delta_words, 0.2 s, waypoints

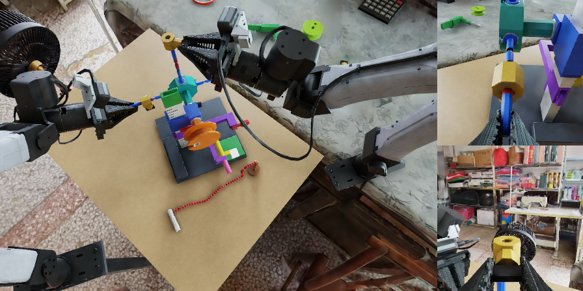R -67 398 358, -93 -17 33, 33 1 94, 21. L -214 555 316, 88 32 35, 38 -2 -93, 7. Camera 709, -2 93 37, 100 2 0

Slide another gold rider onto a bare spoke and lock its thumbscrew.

R right 2 up 10 near 3 tipaway 1 tipleft 3 close 12 L right 0 tipnear 1 cw 1 close 3
